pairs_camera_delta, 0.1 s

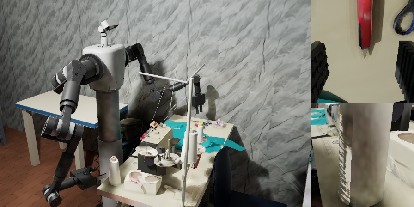R -303 378 1516, 75 -13 65, 66 25 -71, 80. L 364 67 2282, 12 97 22, 71 -24 66, 42. Camera 984, 0 -94 -34

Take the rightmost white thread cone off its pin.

R: position x=-3 y=+1 z=-2 rotation rx=-0.4 ry=-0.3 rz=+0.4 grip=+1 | L: position x=+0 y=+0 z=+0 grip=-1
